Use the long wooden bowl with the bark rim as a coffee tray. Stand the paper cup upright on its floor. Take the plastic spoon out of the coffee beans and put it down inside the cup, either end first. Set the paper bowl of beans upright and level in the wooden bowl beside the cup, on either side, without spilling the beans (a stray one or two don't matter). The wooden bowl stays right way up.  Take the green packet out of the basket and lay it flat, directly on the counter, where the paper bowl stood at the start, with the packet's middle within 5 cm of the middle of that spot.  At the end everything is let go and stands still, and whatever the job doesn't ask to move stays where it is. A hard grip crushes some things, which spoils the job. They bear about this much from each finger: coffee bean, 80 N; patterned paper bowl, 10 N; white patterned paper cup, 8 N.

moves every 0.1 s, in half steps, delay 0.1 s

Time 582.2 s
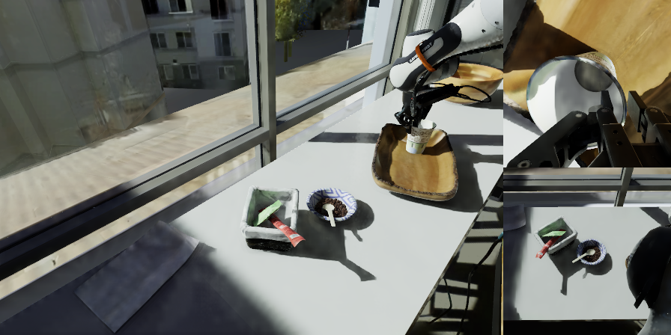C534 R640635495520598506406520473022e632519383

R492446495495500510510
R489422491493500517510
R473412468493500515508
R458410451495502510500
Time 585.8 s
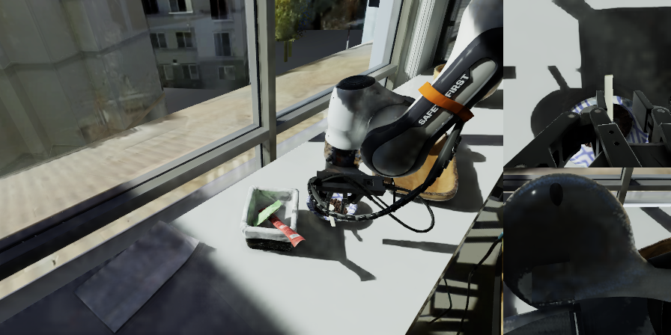C534 R546637393501600509402499520032e618493341

hold
R504496500
R506496500
R506496500
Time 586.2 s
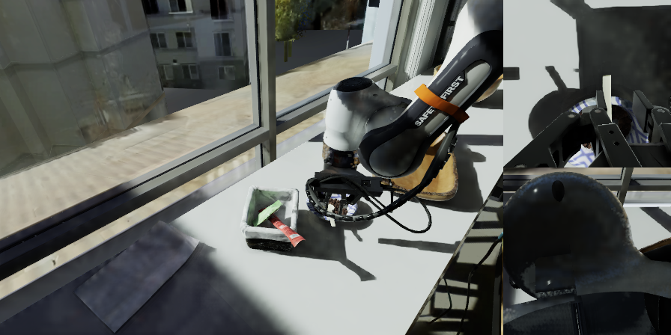C534 R545638394501600509402499521032e617494342

R506496498
R504496496
R504496496
R502496496
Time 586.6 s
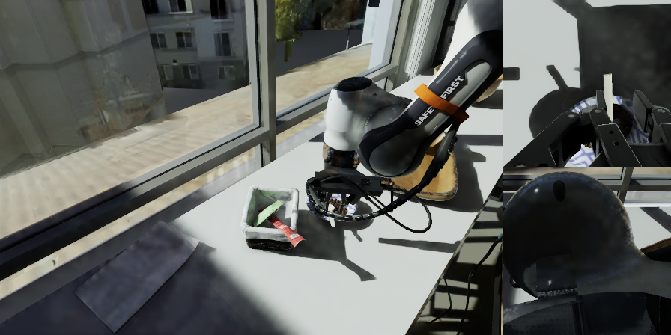C534 R546638394502600509402500521032e617494342

R502494498
R502494498
R502494500
R502496500
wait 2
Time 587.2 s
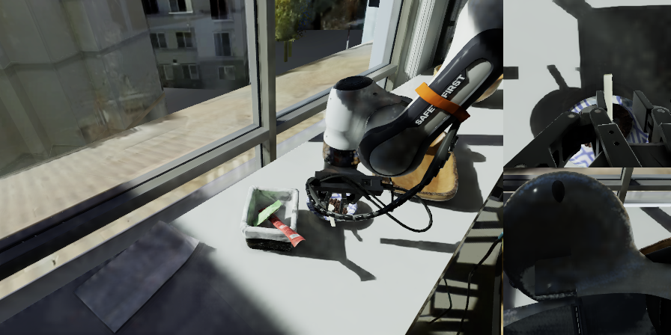C534 R546637394502600509402500521032e617494342

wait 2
R504532498500496500500
R506560498500490500500
R504560500500490500500
R496574504498494502500
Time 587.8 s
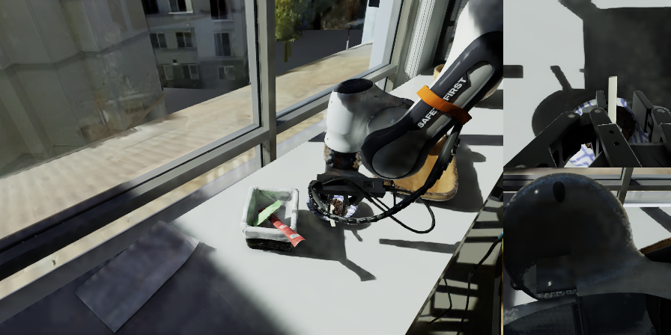C534 R547639393503600509402501518032e617494343

R493580511
R489572515
R487562515
R483542515
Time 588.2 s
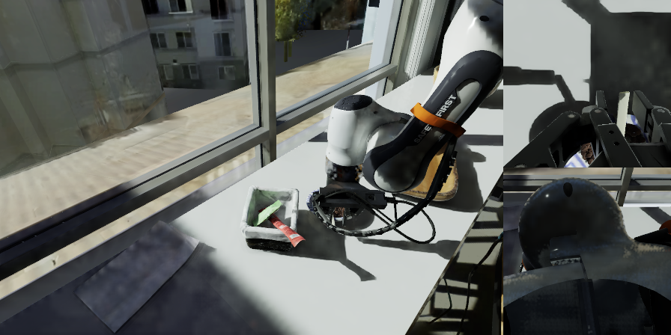C534 R549648392504600507401502516032e613497346

R481528514
R481518514
R481516512
R483516511502502504468
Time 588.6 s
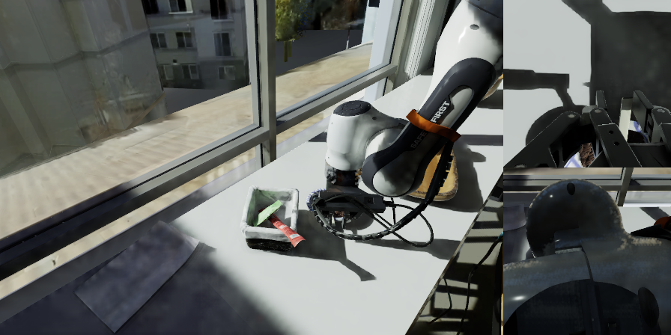C534 R549650393503600507401502516032e611499348

R483516509502502504468
R487516507502500504471
R488514505502500502481
R494508502502500500490
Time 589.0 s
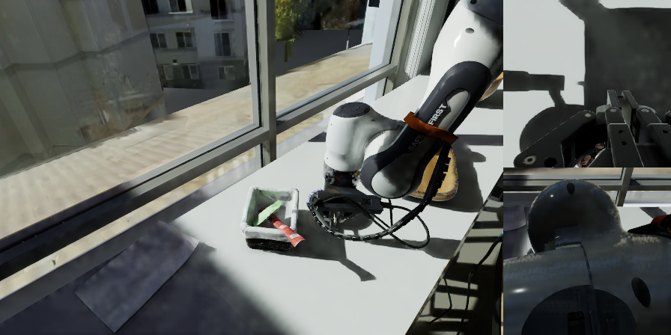C534 R547651394502600508401500516010e610500349

R496504498500500500491
R500502498500500500491
R502502496
R502482504
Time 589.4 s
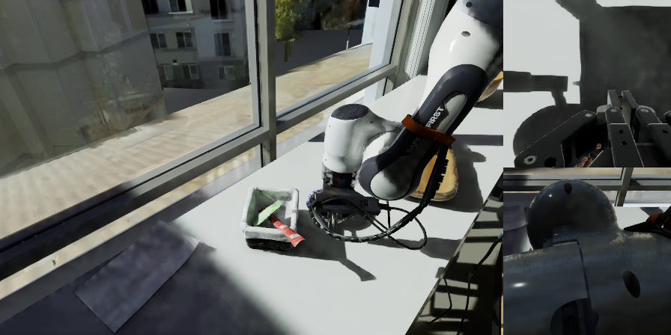C534 R546652394502600509401500516009e609500349

R505462510
R506430520
R512400529
R519370535
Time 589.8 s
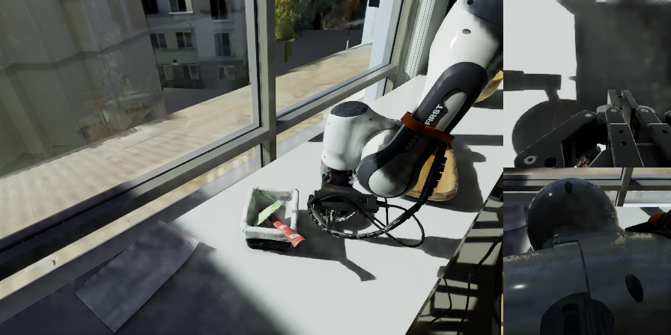C534 R545649396501600510401499517009e611499348

R523350536
R524380518
R520420502
R519458486494498498491
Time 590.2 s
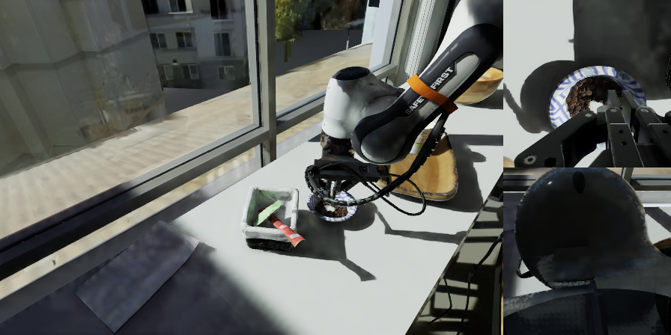C534 R546633404501599511402499517009e617494344

R516480481494498496491
R518488480494498496491
R517486483494498498491
R515486487
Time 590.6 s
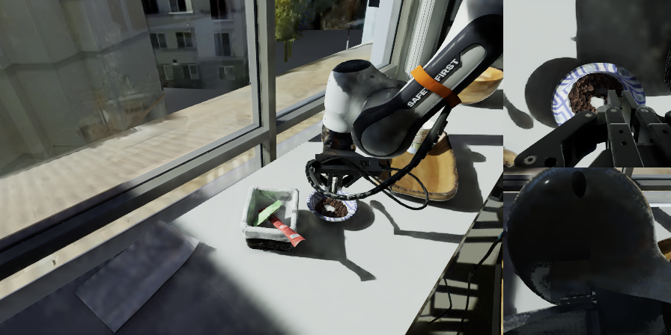C534 R546631403501599510401500517009e619493342

R513484491
R510488495
R506492496
R502498498
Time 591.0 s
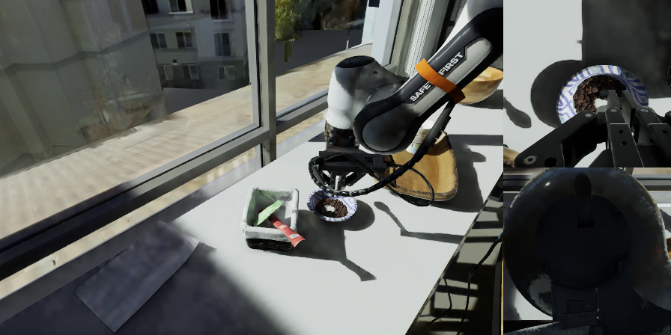C534 R548630402501600508401500517009e621492341

hold
R498504500
R496504502
R496502502
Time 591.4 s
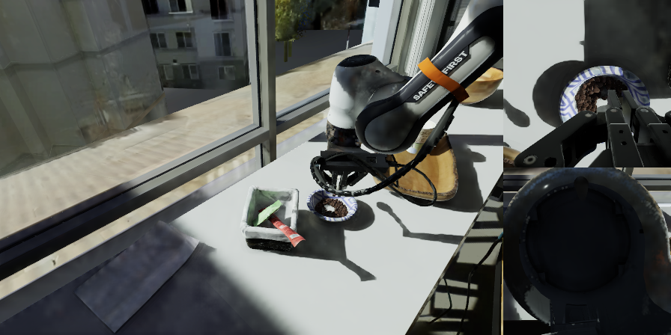C534 R548629401502600508401500516009e622492340

R496502502
R496502502
R496502502
R496502502
R496502502
R503494508500498500491
R509486513498496500491
R528462530494490500491
R546438544492484501491
R576412566484470499491
R597396580478458500491
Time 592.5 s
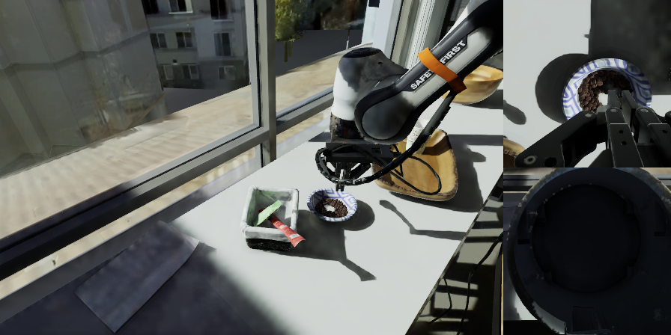C534 R552626405501600505401500511009e624491340

R612394591470446498491
R616402595466438497491
R612418595461434493491
R604434596461432491491
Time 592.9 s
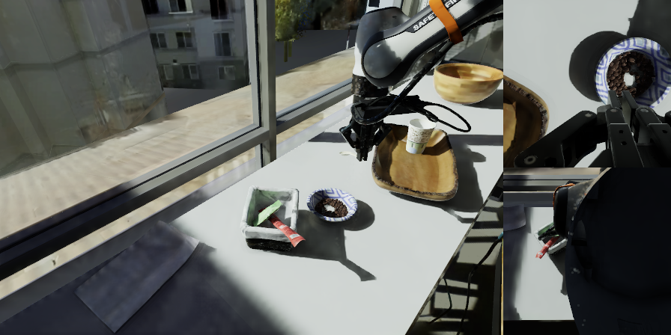C534 R569610418503599490401501484009e630490339

R596450599461432487491
R593464603461432483491
R597476609464432475491
R602480614468430471491
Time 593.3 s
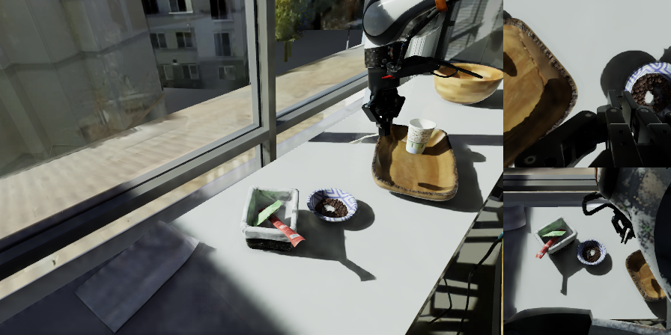C534 R586600429513596473413498452009e629493348

R606482618469430466491
R608480620471432464491
R610478624475432462491
R610478625477432462491
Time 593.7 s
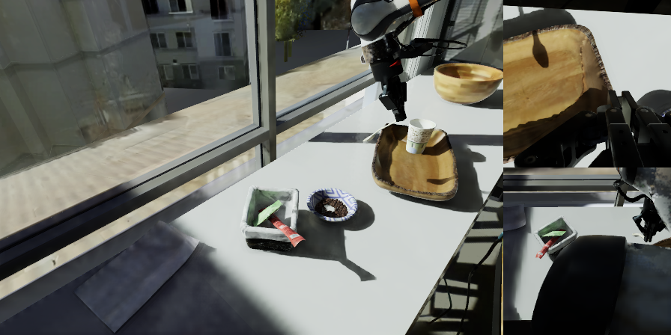C534 R602596443537587468436499424009e625500361

R615478627481434459491
R619478629484434457491
R629478632488434455491
R635478636490434455491
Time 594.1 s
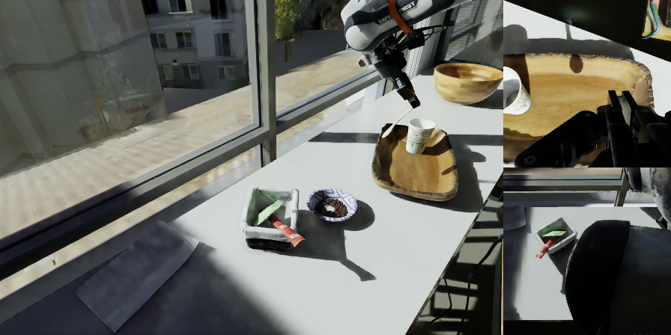C534 R619593459561575477466499406009e621508369

R638482641497440460491
R640488645499446466491
R638496639502462478491
R633502632501476486491
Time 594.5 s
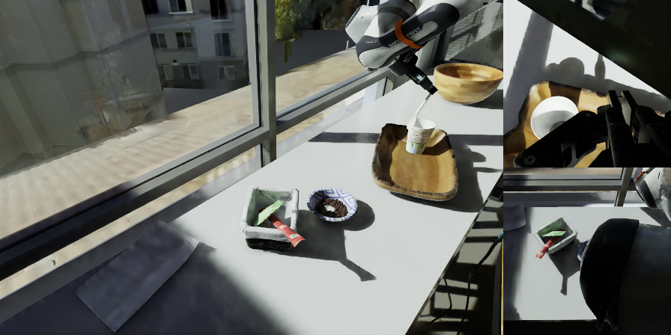C534 R640590477578562494493499400009e622511373

R608510614503486492491
R583512604504492494491
R547526582505492494491
R519536565505494494491
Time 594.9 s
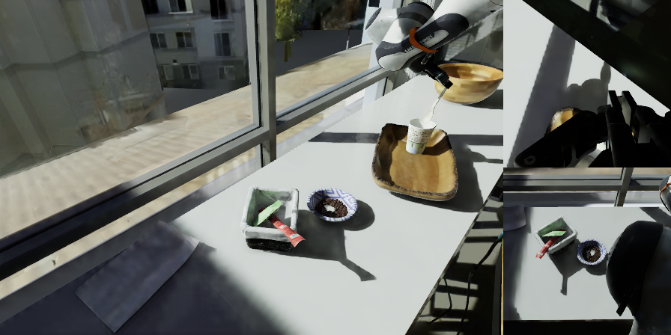C534 R658591490580560497498498400009e626516379

R500556548505494492491
R491568539505494492491
R489578535505494494491
R486582531507494493491
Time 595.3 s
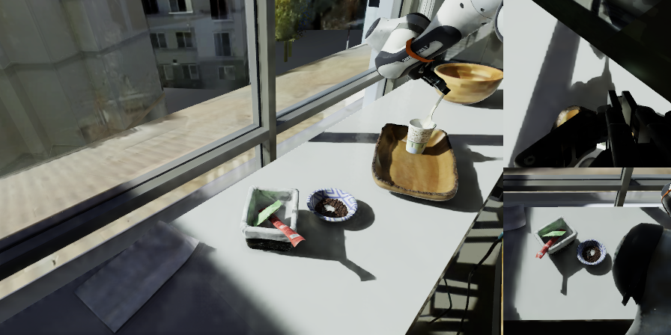C534 R659599493580560497499496400009e626521383

R486582529509496493491
R486580527509496493491
R486566527510496495491
R488554527510496495491
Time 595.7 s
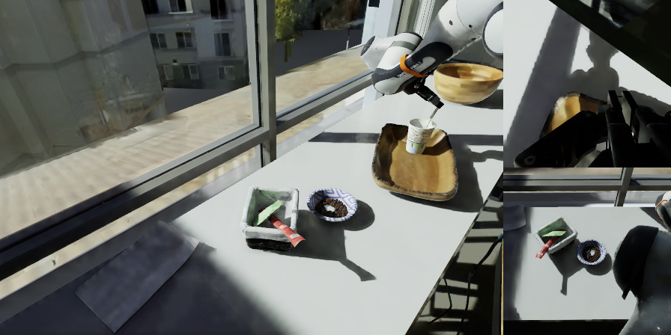C534 R658612493580560497500495400009e625526386

R490544527510496495491
R490540527510496495491
R490536525510496495491
R490534525510498495491
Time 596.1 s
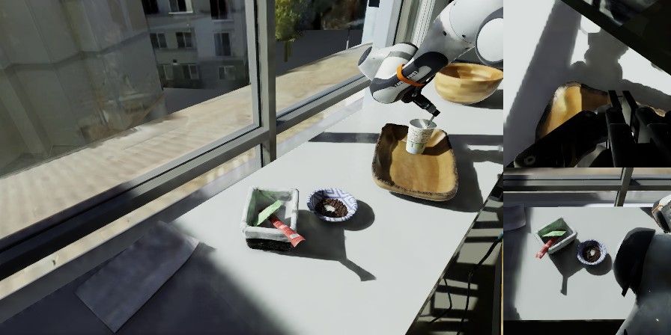C534 R657619494580560497500495400009e624530388

R490524525510498495491
R492516525510496495491
R492508525510496495491
R494504523510496495491
